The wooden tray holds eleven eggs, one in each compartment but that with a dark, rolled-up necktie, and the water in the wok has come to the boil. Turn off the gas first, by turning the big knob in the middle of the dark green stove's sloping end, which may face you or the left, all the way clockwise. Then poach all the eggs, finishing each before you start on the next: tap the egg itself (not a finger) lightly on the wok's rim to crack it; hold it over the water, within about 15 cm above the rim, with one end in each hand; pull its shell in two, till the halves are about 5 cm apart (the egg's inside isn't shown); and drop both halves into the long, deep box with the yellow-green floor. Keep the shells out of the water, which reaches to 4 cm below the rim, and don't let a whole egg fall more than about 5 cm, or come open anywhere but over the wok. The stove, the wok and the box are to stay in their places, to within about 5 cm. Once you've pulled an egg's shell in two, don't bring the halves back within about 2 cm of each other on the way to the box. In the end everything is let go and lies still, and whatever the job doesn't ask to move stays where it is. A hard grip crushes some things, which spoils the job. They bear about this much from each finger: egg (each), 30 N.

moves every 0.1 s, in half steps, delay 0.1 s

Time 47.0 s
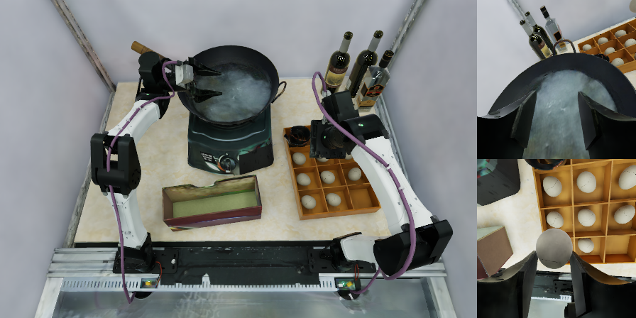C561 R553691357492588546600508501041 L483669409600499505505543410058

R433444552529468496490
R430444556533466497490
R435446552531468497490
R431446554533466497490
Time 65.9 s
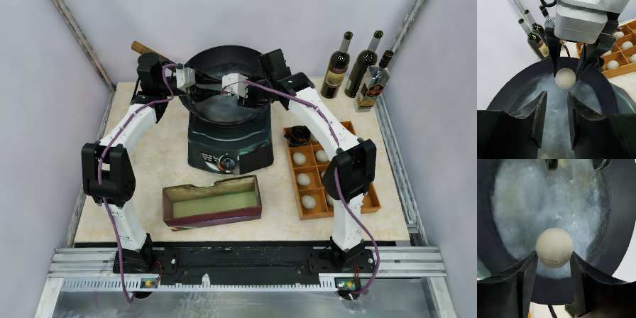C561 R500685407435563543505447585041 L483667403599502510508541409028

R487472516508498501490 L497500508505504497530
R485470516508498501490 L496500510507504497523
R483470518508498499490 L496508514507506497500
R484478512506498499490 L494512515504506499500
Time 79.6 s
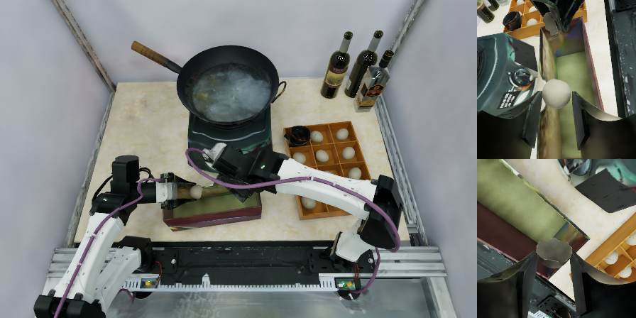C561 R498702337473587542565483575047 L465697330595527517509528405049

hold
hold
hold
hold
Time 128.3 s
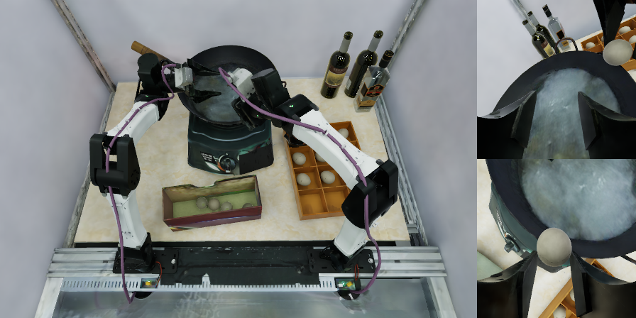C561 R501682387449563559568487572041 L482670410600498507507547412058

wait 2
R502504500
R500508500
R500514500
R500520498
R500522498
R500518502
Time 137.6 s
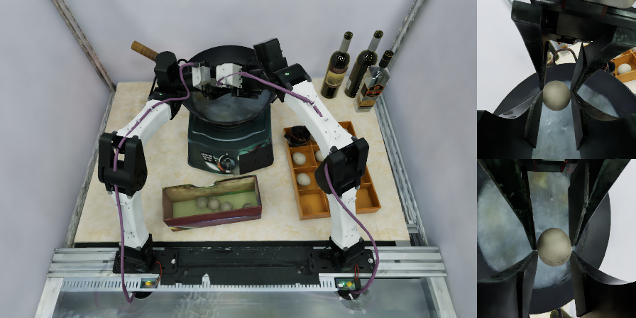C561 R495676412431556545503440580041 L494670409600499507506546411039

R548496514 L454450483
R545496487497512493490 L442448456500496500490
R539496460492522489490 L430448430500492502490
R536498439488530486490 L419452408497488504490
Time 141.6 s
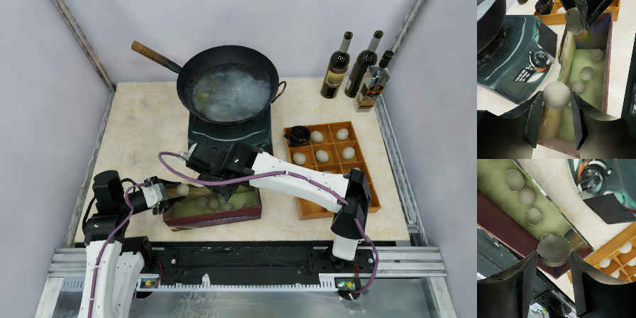C561 R487698335476589538555480581041 L455696331587524544537528411038

R517536493497506481490 L507514483497506493490
R517534495499504482490 L506512485497506493490
R517532497499504482490 L506508487497506493490
R517532497499504482490 L508508489497506493490
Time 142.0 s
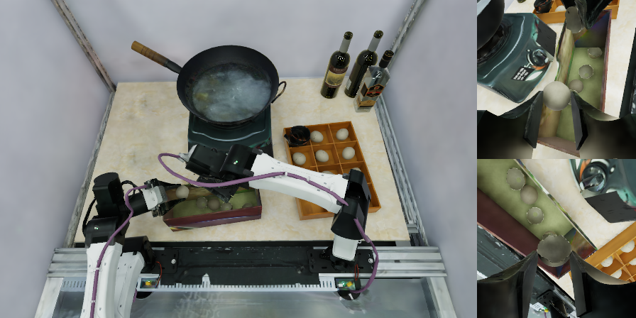C561 R487698334477590538555480581041 L455697330587524543537528411038

R515528496499504484490 L506508491497506493490
R513520496498502486490 L505504493499504496490
R509508497499502492490 L503498496
R506498499
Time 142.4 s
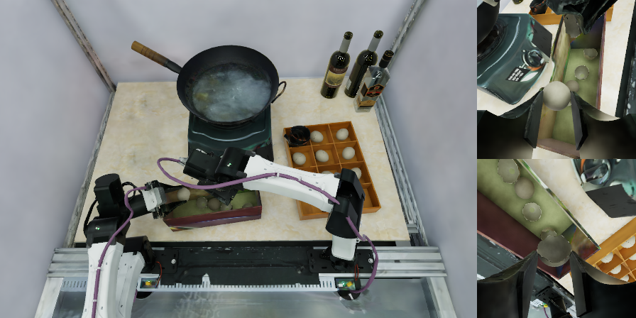C561 R489703334484592537555477580041 L456698329588522541536525410038

R500494502
R498492502
R496492501
R496492501
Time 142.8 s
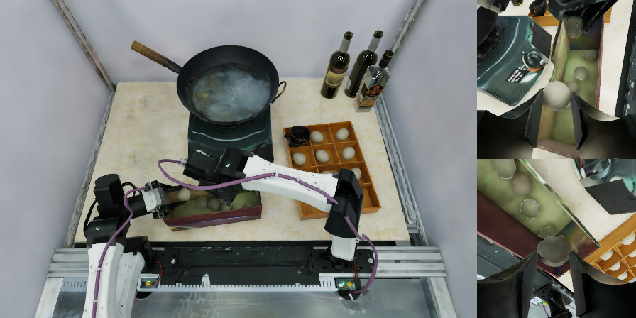C561 R490703334486592537555476580041 L456698329589522541535525410038

R496494501
R496492501
R496494501
R496494501
R496494501
R496494501
R496494501
R496494501
R496494501
R498496502
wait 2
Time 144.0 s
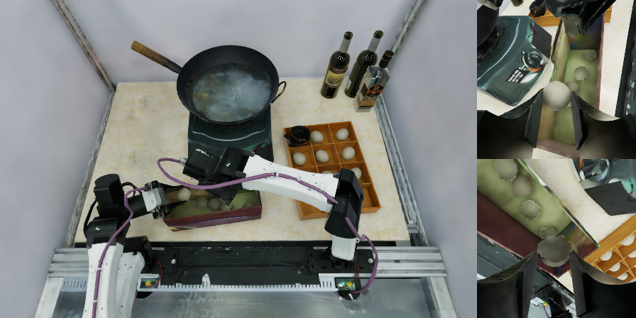C561 R489702334485592538555476580041 L456698329589522541535526410038

hold
R500500500500498500514 L500500502500500500521
R500500500500498500512 L500500502500500500521
R500500500500498500511 L500500502500500500518
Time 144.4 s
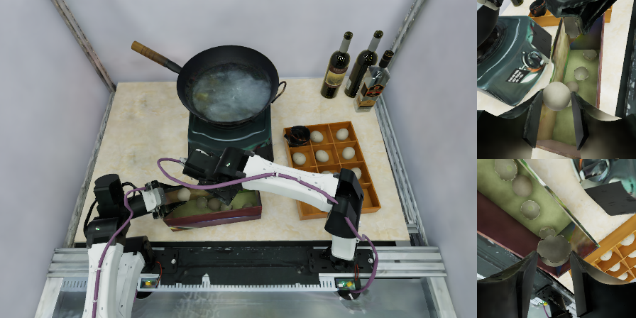C561 R489702334485592538555476580047 L456698329589522541535526410048

hold
hold
hold
hold
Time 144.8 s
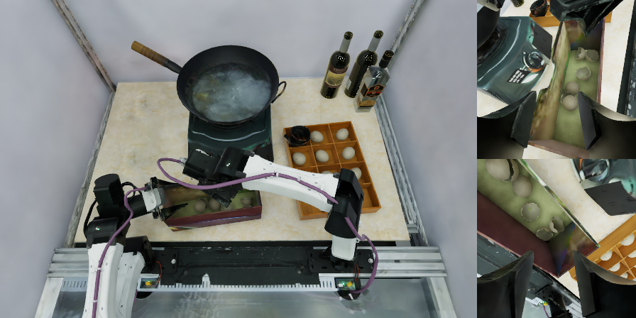C561 R489702334485592538555476580053 L456697329589521541535526410058

R512488500 L494492499
R526476502 L488480498
R553474508500510502500 L486464502
R581478511497520504500 L488442502
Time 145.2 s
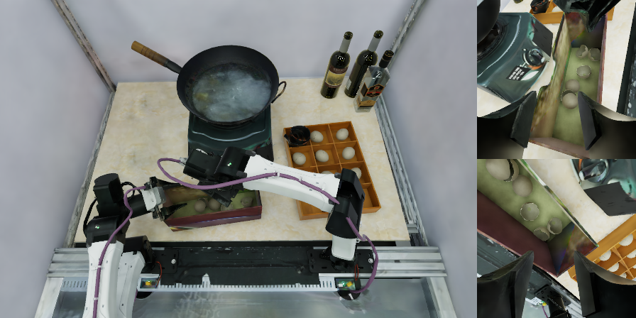C561 R489701334484591538554476580053 L454698330588523542537525410058

R595490511494526501500 L494438499507510497500
R603510512490532498500 L506442511507512495500
R598524509488536498500 L518448527507514493500
R592534505488538498500 L525450534509514491500
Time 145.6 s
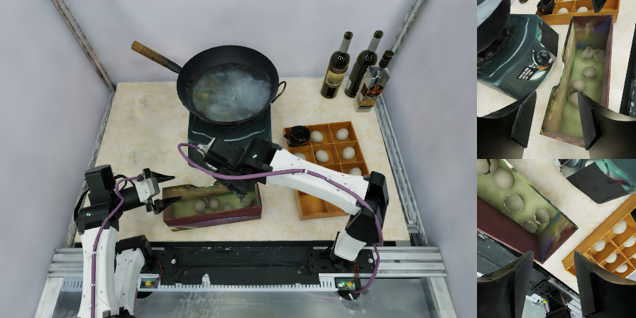C561 R502696338484590541564478574053 L452692333587524542537524410058

R594536505488542500500 L529440549513514492500
R592530506489544504500 L525434563515512492500
R580528509489540504500 L523436562515508494500
R579528511491542507500 L523436571517508495500
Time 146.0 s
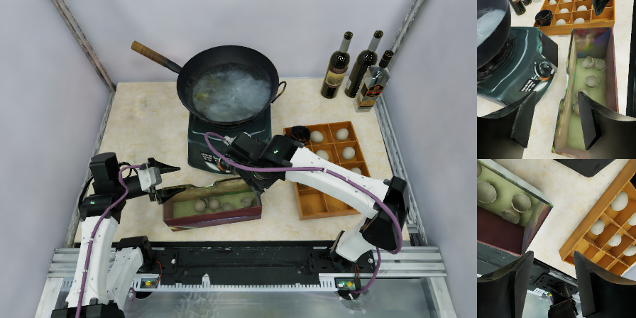C561 R516699340492591540576480561053 L456688339591520536531524408058

R577532512489544506500 L525436573517508495500
R568534507489538504500 L520438566517506497500
R571532509489542504500 L521438572519506497500
R571534509489544506500 L525438575519506497500
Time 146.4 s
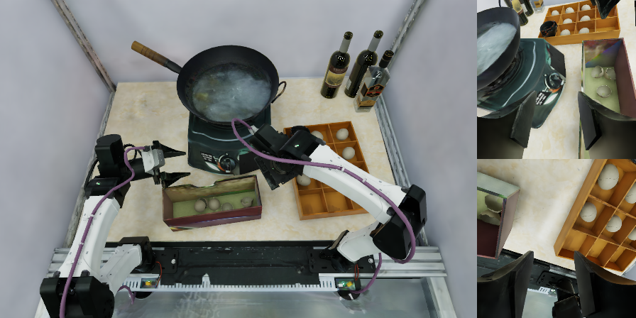C561 R528701343497592539588484546053 L460684349593517532527525407058

R560532505489536506500 L523442560519506497500
R567534509489542506500 L526442569519506495500
R567534511491542509500 L525442573519508495500
R554532506491536507500 L523446562517506495500
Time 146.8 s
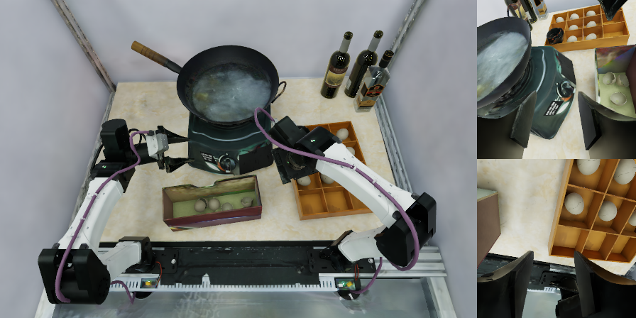C561 R539703345501593537595488528053 L463680358595514529524527407058

R564534508489540506500 L526446567519508495500
R563534510489540506500 L528446565519510495500
R554534506489534506500 L527448557517510495500
R565534508489538506500 L528452563517512495500
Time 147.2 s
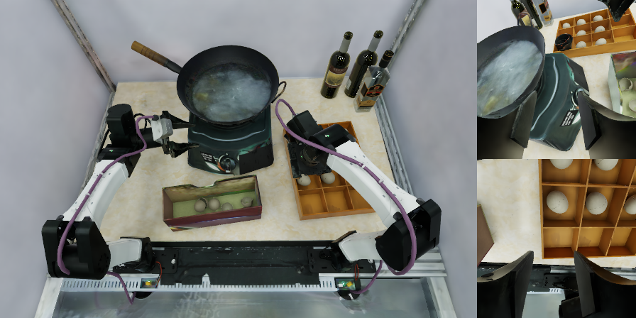C561 R549705348506594534599491509053 L466677369596512527522531407058

R565534508491538509500 L531454560517512495500
R558532507491534509500 L530454553517514495500
R569536509489536508500 L532456556515514492500
R567536509489534508500 L532458556515514492500
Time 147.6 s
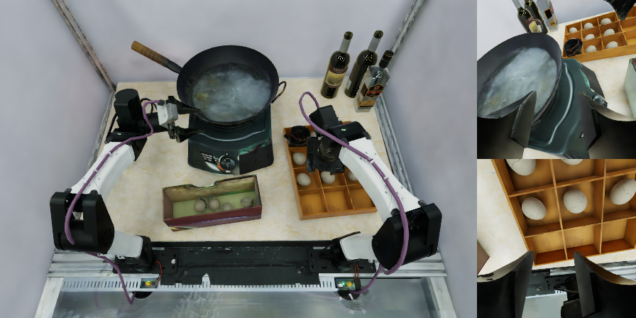C561 R560708351509595531599493490053 L469675380597509524519534408058

R564538508489532508500 L530458553515514492500
R571542509487534508500 L532460556515514494500
R571546511485532508500 L532462554515516494500
R573548512485530508500 L532462554515516494500
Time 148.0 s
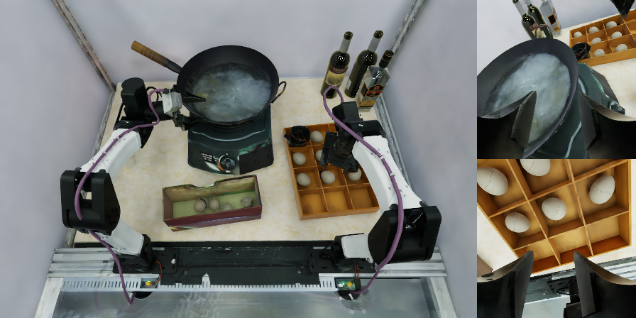C561 R572709354512595528596497471053 L473674389598506520516537408058

R577548514487530508500 L532468556515516494500
R570544517489528508500 L530474551513514494500
R564538518491526509500 L529474545513512494500
R550532518493520509500 L525472534511512494500
